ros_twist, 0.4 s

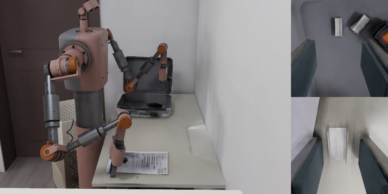R 226 -458 14, -20 -7 -98, 33 -94 0, 26. L 412 417 143, 1 0 -100, -8 -100 0, 33. Camera 518 -1776 879, -10 93 -34, 99 10 0

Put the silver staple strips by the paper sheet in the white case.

right_twist: {linear: {x: -0.001, y: 0.001, z: 0.003}, angular: {x: 0.00, y: 0.01, z: 0.00}}
right_gripper: {position: 0.000}
left_twist: {linear: {x: 0.000, y: 0.000, z: 0.000}, angular: {x: 0.00, y: 0.00, z: 0.00}}
left_gripper: {position: 0.034}
